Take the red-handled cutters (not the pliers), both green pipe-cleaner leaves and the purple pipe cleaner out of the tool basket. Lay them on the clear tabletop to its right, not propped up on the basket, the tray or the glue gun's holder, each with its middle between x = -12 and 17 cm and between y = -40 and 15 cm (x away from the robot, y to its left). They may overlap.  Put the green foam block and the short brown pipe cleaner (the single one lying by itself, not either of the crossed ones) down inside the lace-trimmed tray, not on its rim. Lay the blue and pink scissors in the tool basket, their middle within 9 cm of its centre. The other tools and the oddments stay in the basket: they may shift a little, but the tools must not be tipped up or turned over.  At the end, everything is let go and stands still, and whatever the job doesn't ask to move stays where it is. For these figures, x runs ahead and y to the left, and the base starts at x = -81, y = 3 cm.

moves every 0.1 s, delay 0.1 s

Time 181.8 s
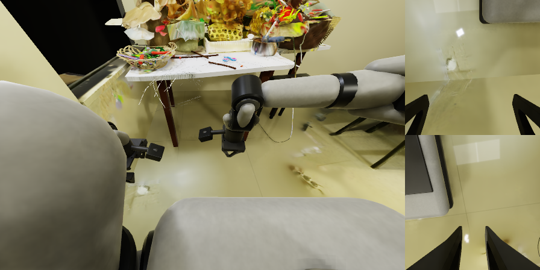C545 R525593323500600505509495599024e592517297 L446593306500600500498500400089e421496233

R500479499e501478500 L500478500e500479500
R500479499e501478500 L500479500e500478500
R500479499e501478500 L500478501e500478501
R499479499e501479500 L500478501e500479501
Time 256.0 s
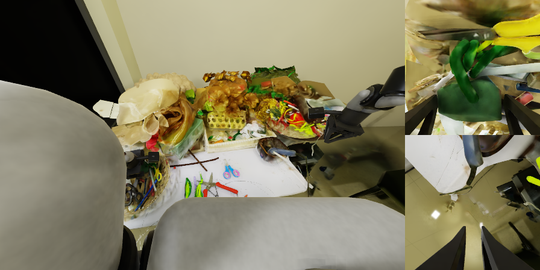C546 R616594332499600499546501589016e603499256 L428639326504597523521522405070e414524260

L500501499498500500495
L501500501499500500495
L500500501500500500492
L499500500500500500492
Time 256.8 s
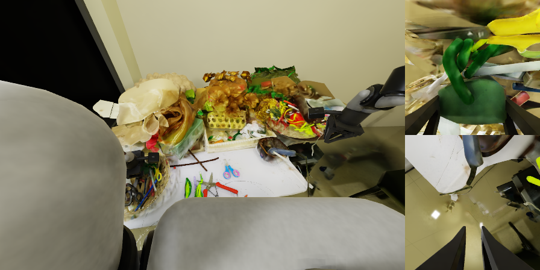C546 R616594332499600499546501589016e603499256 L428639326505598522521520404061e414524260

L499500500500500500506
hold
hold
hold
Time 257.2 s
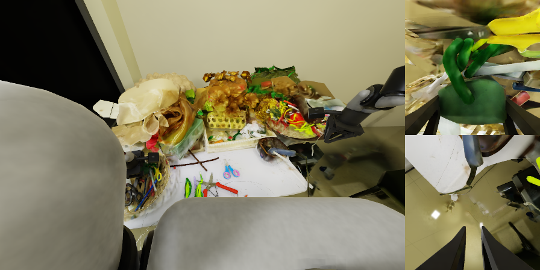C546 R616594332499600499546501589016e603499255 L428639326505597522521520404061e414523259

L496493497
L492486495
L496471484503505502500
L502460476506510504500
L511461474504519504500
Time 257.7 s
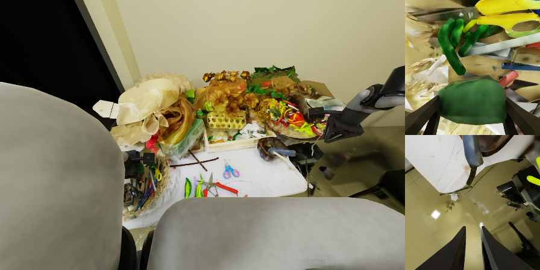C546 R616594332499600499546501589016e603499255 L426631319504597523514522404061e414517252

L512464479502525505500
L515470483501524505500
L514475484500521504500
L511481489501516503500
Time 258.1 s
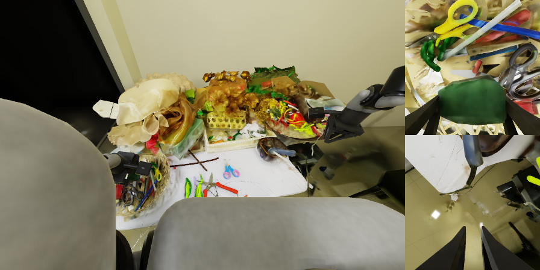C546 R616594332499600499546501589016e603499255 L431620310504598521480522404061e416510238

L508485493501512502500
L506492496500506500500
L505496500
L505498501
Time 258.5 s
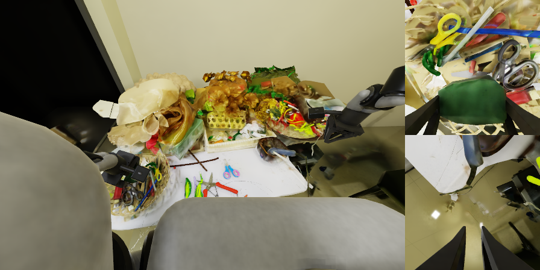C546 R616594332499600499546501589016e603499255 L432617308505598521471521407061e418508234

L504498501
L504498501
L505498501
L504498501
L503499500
hold
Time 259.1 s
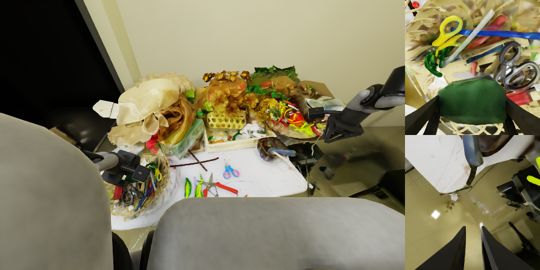C546 R616594332499600499546501589016e603499255 L433616309505598521470522407061e418508234

hold
hold
hold
L512500499501504501500
L524500498502507502500
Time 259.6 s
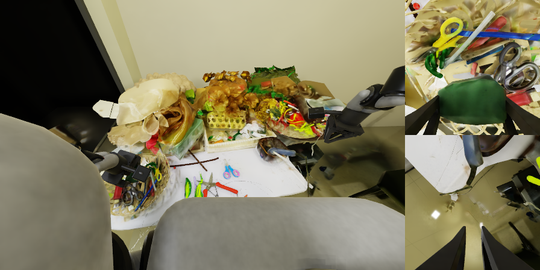C546 R616594332499600499546501589016e603499255 L435616308506598521468522408061e417508234

L544499498503511503500
L555498499503514504500
L565499498503517504500
L564500498504518505500
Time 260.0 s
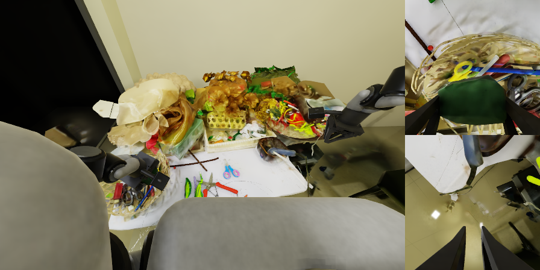C546 R616594332499600499546501589016e603499255 L459616307505597525448524418061e417511241

L565500500503518505500
L567500501503518504500
L567501507503518504500
L568503510502518504500
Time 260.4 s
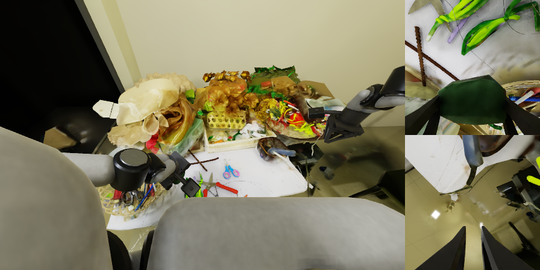C546 R616594332499600499546501589016e603499256 L481616308504596527431522431061e419516259

L566502521503518504500e530518574
L564502529504518504500e538515568
L556502539504516505500
L555501542504515504500
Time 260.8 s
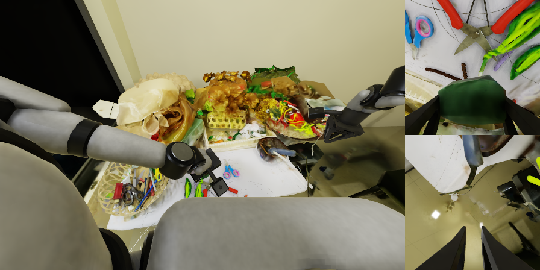C546 R616594332499600499546501589016e603499256 L506616320505595532415521452061e430524284

L552505540502515504500
L552506539501515504500
L552504541502514504500
L552504541502513504500
